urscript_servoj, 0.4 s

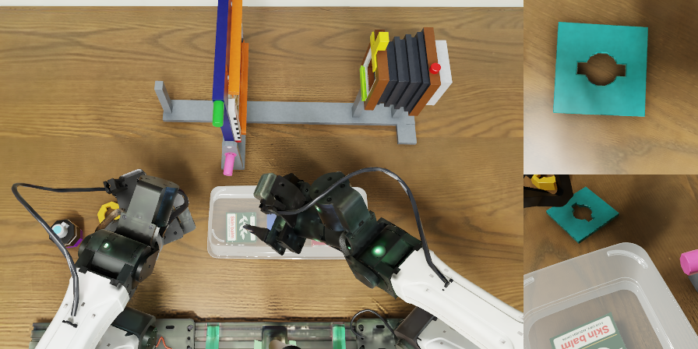R joints 44 66 34 -1 -19 -15, 214 29 161, 34 77 -54, 92 -40 1, 73. L joints -20 52 35 -48 -15 -40, 210 223 107, 46 13 -88, 38 -92 7, 88. Camera 22 31 890, 33 -1 -94, 0 -100 1
servoj([0.7732, 1.1574, 0.5881, -0.0231, -0.3272, -0.2559]) # right
rq_move(58) # right
servoj([-0.3564, 0.9023, 0.6060, -0.8433, -0.2679, -0.6937]) # left
rq_move(17) # left

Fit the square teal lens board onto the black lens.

servoj([0.7749, 1.1566, 0.5928, -0.0230, -0.3247, -0.2560]) # right
rq_move(57) # right
servoj([-0.3400, 0.9516, 0.5229, -0.7401, -0.2902, -0.6285]) # left
rq_move(16) # left
